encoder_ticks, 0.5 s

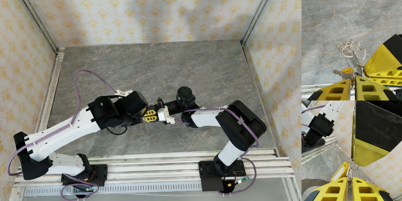R joints 37 94 34 58 -68 -45, 184 30 198, -27 96 -1, 71 20 68, 3. L joints -59 76 76 -67 -13 -65, 171 64 222, 39 -23 -89, 6 -96 27, 3. Camera -170 -3 975, 48 0 -88, -3 -100 -2
2472,3112,2430,2713,1272,1540,3,1378,2907,2915,1288,1896,1303,3

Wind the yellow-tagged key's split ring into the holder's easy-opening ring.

2474,3115,2432,2716,1264,1538,0,1378,2915,2912,1291,1883,1300,0
